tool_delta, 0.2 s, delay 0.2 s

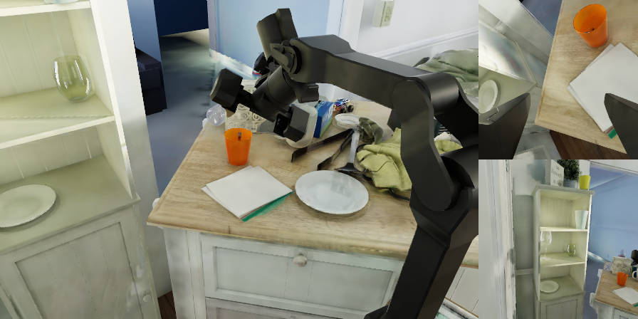R 13 299 632, -40 68 61, 87 49 3, 64. Camera 524, 0 52 85, 100 0 0

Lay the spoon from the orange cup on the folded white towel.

R551542576500496582492
